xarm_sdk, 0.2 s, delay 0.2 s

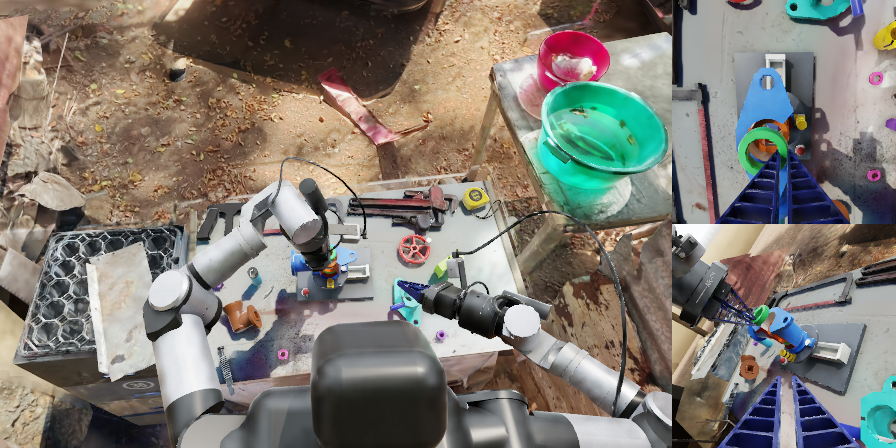R 342 -148 202, 58 75 -33, 41 -61 -67, 12. L 424 32 188, 0 -26 -97, -100 0 0, 8. Camera 18 17 1204, 44 -1 -90, -6 -100 -2
right.set_servo_cartesian([342.2, -147.6, 201.7, -115.8, -41.5, -19.9])
right.set_gripper_position(101)
left.set_servo_cartesian([423.7, 32.0, 187.8, -179.9, -15.1, -89.9])
left.set_gripper_position(67)

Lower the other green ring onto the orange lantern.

right.set_servo_cartesian([342.2, -147.6, 201.5, -115.7, -41.5, -19.9])
right.set_gripper_position(94)
left.set_servo_cartesian([422.1, 29.9, 178.7, -179.8, -15.1, -90.4])
left.set_gripper_position(0)
